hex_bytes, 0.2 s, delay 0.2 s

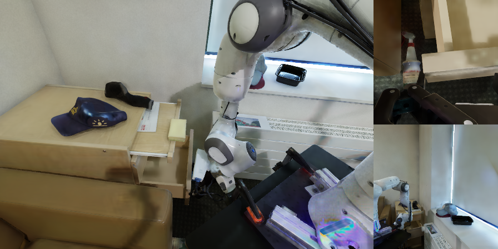R 71 742 450, -53 84 11, 19 -1 98, 88. Camera 477, 4 64 76, 100 -7 0

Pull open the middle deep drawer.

7D77427DC83E81A7ED03E
